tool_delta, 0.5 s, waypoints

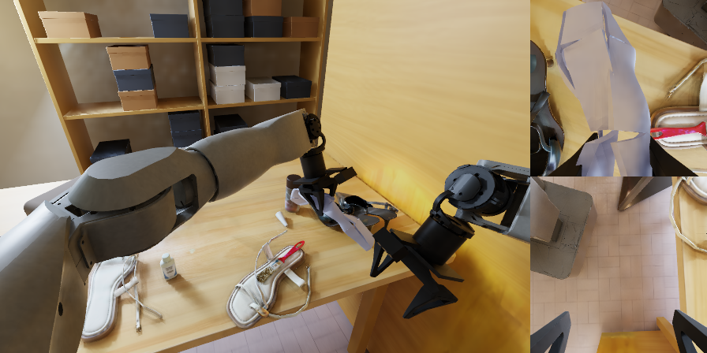R 219 390 297, -45 89 -13, -29 -1 96, 80. L 152 397 544, 27 91 -32, -76 0 -64, 33. Base. Camera 530, 0 49 87, 100 0 0

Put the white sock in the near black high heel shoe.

R500500500500500500499 L479489546498501504467 B500500500
